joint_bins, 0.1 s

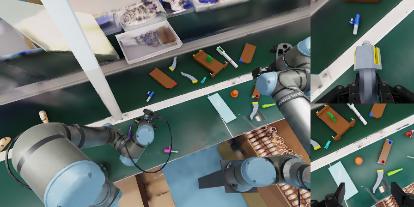R joints -84 -71 -118 -66 86 11, 431 -494 289, 30 -6 -95, -12 -99 2, 88. L joints -128 -97 -149 0 113 -9, 299 110 54, 55 4 -83, -33 -90 -27, 32. Camera -80 39 1008, 46 1 -89, -1 -100 -2

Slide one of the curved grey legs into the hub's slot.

117 110 121 142 131 124 255 128 128 128 128 128 128 0
